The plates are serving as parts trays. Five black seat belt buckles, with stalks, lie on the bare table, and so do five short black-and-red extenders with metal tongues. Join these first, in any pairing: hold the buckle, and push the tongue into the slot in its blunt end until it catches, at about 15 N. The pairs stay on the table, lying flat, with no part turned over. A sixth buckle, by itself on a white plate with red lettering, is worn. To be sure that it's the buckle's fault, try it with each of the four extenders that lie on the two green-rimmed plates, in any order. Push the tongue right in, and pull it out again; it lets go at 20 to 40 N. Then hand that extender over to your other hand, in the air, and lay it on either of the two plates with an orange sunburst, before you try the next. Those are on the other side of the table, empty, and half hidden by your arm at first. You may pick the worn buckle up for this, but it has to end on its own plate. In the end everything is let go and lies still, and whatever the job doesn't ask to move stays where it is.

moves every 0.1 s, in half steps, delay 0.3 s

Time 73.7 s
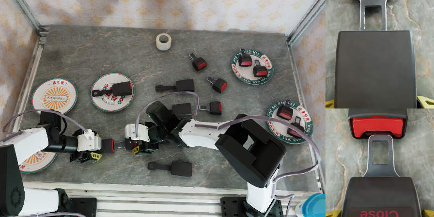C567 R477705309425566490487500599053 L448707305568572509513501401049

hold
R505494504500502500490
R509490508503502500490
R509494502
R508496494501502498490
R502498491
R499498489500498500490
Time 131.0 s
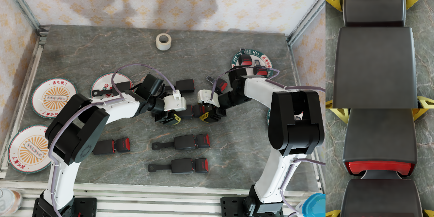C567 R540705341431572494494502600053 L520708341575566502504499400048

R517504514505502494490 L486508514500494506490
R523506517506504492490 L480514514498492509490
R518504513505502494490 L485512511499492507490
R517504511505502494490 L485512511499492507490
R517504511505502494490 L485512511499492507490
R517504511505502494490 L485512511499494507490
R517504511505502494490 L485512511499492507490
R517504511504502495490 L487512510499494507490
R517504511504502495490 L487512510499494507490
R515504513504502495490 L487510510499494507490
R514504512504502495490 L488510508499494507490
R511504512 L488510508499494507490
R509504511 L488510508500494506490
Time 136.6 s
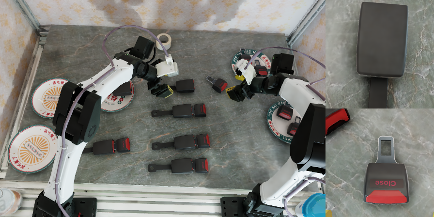C567 R570689363443571543560500580069 L512698369570571506512497401080

R502514507 L506492508504502495500
R502504504 L502494507
L499498504
L496502502
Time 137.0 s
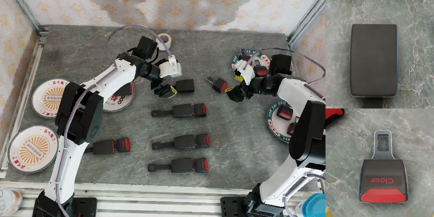C567 R570692364445572542562501579069 L516696368574567504507499400080

L496502502
L494504500
L496504499
L494504500
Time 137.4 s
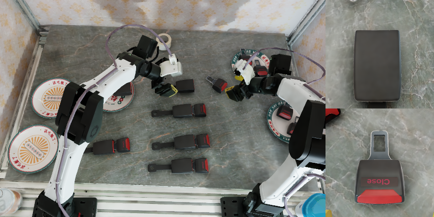C567 R570693365445572543562500578069 L517695369575566505506500400080

L497502500
L497502500
L497502500
L497502500
R498504506503500500505 L502506501500498500500
R497506513503502500505 L506508505503498500500
R492514512 L509514505
R489518509 L510522503500500500500
R494512516504502498500 L513522506500498500500
R500510521507504498500 L515518510503496500500
R493526520 L526522509
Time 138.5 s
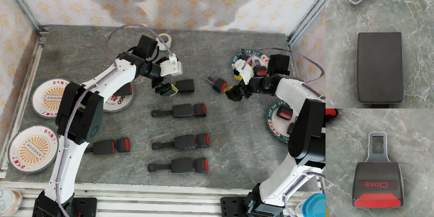C567 R570694366445571544562500578073 L517695370575566506506502400080

R483540520503502500500 L535530506503498500500
R476548513499500502500 L538542501
R475552505 L535548499
R482542500494500500500 L527536499500498503500
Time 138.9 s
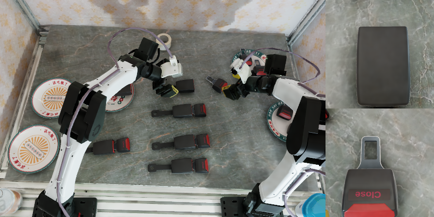C567 R569696369446570546563498578073 L518699370575565506506501400080

R487534497 L520522501
R493520496 L513508506
R497512497 L511502509
R501508496 L508502506
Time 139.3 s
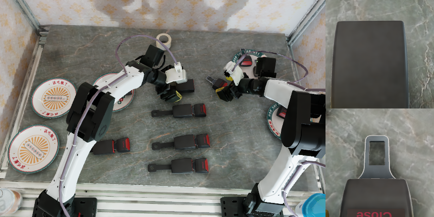C567 R565703370445571544562500579073 L522707368575566503505499400080

R501508493 L507504504
R501510493 L507504504
R501510493 L507504504
R500506494 L506504502
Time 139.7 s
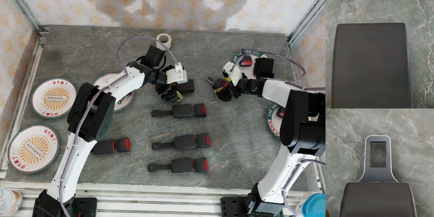C567 R564704371445571544562500579073 L523707369575566504505500400080

R500504497 L503504503
hold
hold
hold
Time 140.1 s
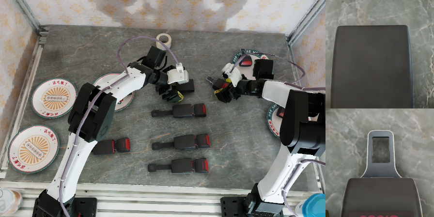C567 R564705370445571543562500578073 L524708369575566505506501400080

hold
hold
R500500500500498500460 L500498500499500502460
R500500500500498500460 L500500500499500502460
R500500500500498500460 L498500499499502502460
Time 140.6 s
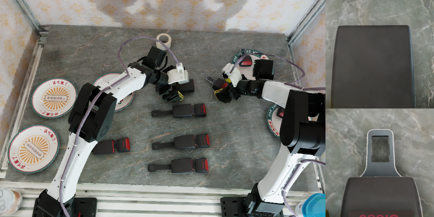C567 R564705370445571543562500578073 L524708369575566505506501400080

R500500500500498500460 L498500496497502500460
R500500500500498500460 L498502496497502500460
R500498500500498500460 L497500495497502500460
R488490480496480502490 L498500496
